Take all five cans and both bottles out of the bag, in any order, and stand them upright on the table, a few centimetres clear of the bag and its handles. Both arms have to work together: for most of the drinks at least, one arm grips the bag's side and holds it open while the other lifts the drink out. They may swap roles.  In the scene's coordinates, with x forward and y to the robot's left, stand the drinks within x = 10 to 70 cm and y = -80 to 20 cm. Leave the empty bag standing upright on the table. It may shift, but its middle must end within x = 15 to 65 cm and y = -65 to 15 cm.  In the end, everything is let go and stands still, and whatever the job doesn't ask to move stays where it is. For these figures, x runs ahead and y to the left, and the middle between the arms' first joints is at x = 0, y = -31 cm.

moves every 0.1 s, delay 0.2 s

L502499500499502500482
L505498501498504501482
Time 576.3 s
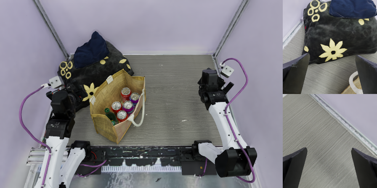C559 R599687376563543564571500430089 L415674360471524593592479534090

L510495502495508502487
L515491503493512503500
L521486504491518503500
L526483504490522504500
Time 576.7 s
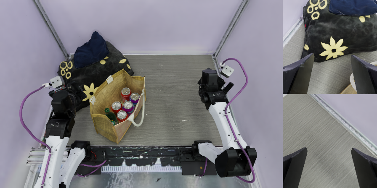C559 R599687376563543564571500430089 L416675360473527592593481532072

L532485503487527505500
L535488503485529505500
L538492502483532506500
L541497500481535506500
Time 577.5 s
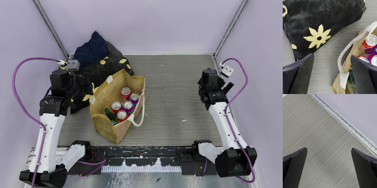C559 R599687376563543564571500430089 L432671365512555583599493490072

L533500491487529504500
L528499492488526503500
L523499492491522502500
L520499492492519501500
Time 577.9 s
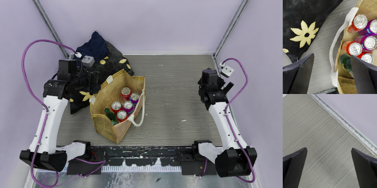C559 R599687376563543564571500430089 L442673366530570565593494463072

L517497492495515500500
L514495494496513500500
L511493495498509499500
L508493496500507499500
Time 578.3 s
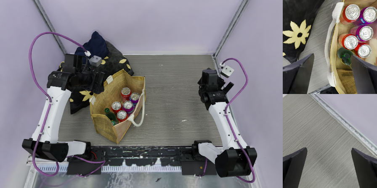C559 R599687376563543564571500430089 L446675365537576553587493450072

L506493496501505498500
L506492496501504498500
L506492497501504497500
L506492497501504497500
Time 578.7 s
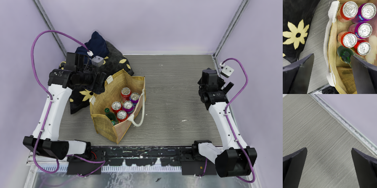C559 R599687376563543564571500430089 L447675365538578550585493447072

L505492498502503498500
L504495499
L502497499
L501498499
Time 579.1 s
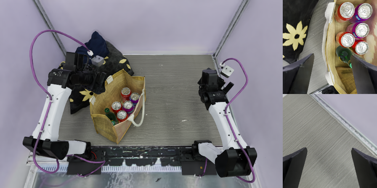C559 R599687376563543564571500430089 L448674364541577550583492445072

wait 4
L497501503
L495503506
L492510511
L492517516
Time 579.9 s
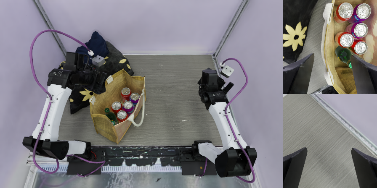C559 R599687376563543564571500430089 L449674364541576550583492444072

L495527515
L500534512
L505533507
L506525505
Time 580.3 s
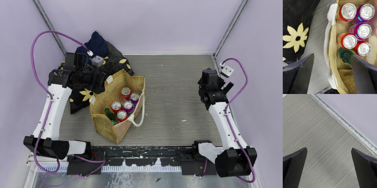C559 R599687376563543564571500430089 L447678366541577549582492444072

L506515504503499499500
L505511504503499499500
L502508505
L500509504
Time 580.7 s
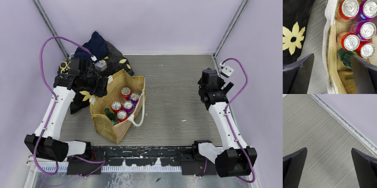C559 R599687376563543564571500430089 L449685366542577548582491443072

L500508503
L499507503
L499507502
L499507502
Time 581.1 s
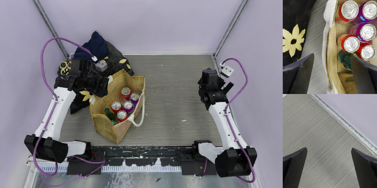C559 R599687376563543564571500430089 L449685367542576549581492442072

L499506501
L499503501
L498501502
L498500501
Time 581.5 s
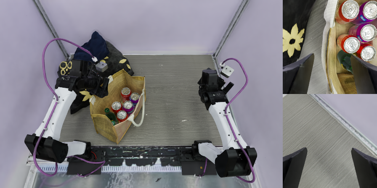C559 R599687376563543564571500430089 L449687367542576549582491443072

hold
hold
hold
hold
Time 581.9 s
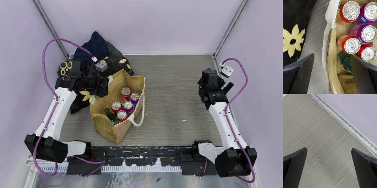C559 R599687376563543564571500430089 L449687367542576550582491444072

hold
R495498499500497500463 L500501499500500500460
R491497498499495500463 L500501499500500500460
R482494497499490500474 L500501500500500500460
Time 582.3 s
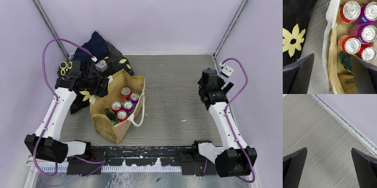C559 R599687376563543564571500430084 L449687367542576550583492444066

R474491495499486499500 L500499501500500500467
R462486494498479498500 L500499501500500500472
R455484492498475498500 L500499501500500500489
R446481490497470498500
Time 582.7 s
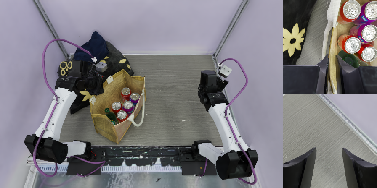C559 R595686375558544569577499436053 L449687367541576550583492444008

R440478489497466498500
R435473488497463498500
R433471486497461497500
R431472485497460497500 L499500502498500497497
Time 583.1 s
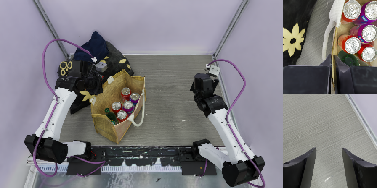C559 R578683372536547581592497461053 L449687367541576550583492444004

R430474484497460497500 L497501503496500494497
R430476483497460497500 L495503504492501487497
R430478483497460497500 L493505506488501481497
R429480482497460497500 L492508507484502474497
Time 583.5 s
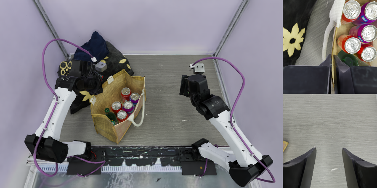C559 R557676368503549587600495500053 L448687367543576549583489445004

R428480481497460497500 L493510507482503470497
R427480480497459498500 L496511506482503469497
R426481480498459499500 L498511505483504471497
R426484479498458499500 L502509503487504476497
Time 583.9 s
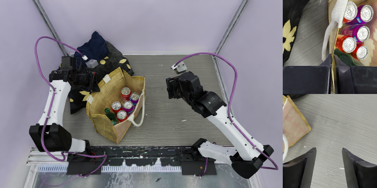C559 R535672362471554579592493538053 L444689370559571539578462451004

R426485477499458499500 L504507502490503481497
R424488476499457500500 L506504501494503487497
R424491474499457500500 L505502501497502492497
R423498473499456501500 L505501501498502494497
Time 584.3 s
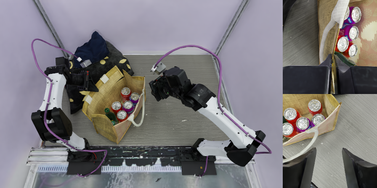C559 R514670357446559560571494570053 L442692371573561531568440457004

R422503473499456501500 L505501501499502495497
R425511473499459502500 L505501501499502496497
R428514475500461503500 L505501501498502496497
R437516477501467505500 L504500501499502496497
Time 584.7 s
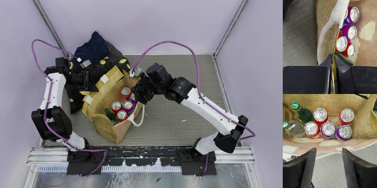C559 R492674351430564532539497592053 L442692371574560530567438458004

R443513481502472507500 L503500502499501497497
R452507485503478508500 L503500502500501497497
R458503489503482509500 L503500502500501497497
R466497492504486509500 L503500502500501497497
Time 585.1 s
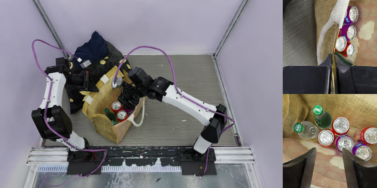C559 R477686345426567508512502599053 L442692371575560529566438458004

R472493494504489509500 L503500502500501497497
R478488495504492508500 L503500502
R483486495503493508500 L503500502
R486486496502495507500 L503500502
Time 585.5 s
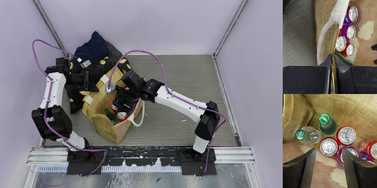C559 R470691343425566501502502600053 L442692371575559528565437458004

R487486497502495506500 L503500502
R488487497502495506500 L503500502
R489487497502495506500 L503500502
R490488496502496505500 L503500502
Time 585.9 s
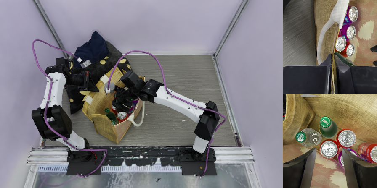C559 R469690343424565500501501600053 L442692371575559528565437458004

R493491497501497504500 L503500502
R495495498 L503500502
L503500502
L503500502
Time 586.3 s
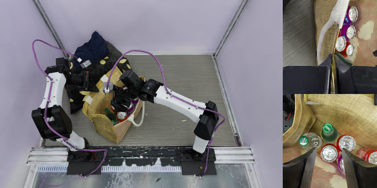C559 R466687342421561498497499600053 L442692371575559528565437458004

R501502501 L503500502
L503500502
L503500502
R502501501 L503500502
L503500502
L503500502
L503500502
L503500502
L503500502
L503500502
L503500502
R497504500 L503500502
R492507499500499499500 L503500502
R483514498500498499500 L503500502
R475520497500496499500 L503500502
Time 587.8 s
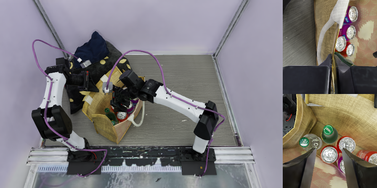C559 R466687342420561497496500600053 L442692371575559528565437458004

R470524495501496500500 L503500502
R469524495501496502500 L503500502
R473520497502498503500 L503500502
R477518499502499503500 L503500502
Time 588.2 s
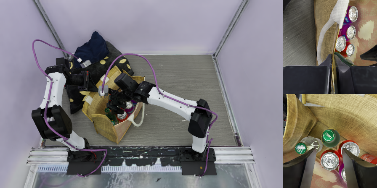C559 R460695341423563494493502600053 L442692371575559528565437458004

R484516499 L503500502
R488516499 L503500502
R493514498 L503500502
R496512498 L503500502
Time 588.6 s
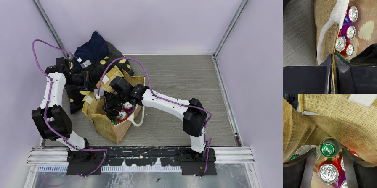C559 R454699341421561493491500600053 L442692371575559528565437458004

R499512498 L503500502
R499511498 L503500502
R500512497 L503500502
R500512497 L503500502
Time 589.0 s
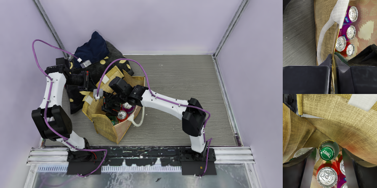C559 R453700341420560493491499600053 L442692371575559528565437458004

R500511497 L503500502
R500507498 L503500502
R500502500 L503500502
L503500502
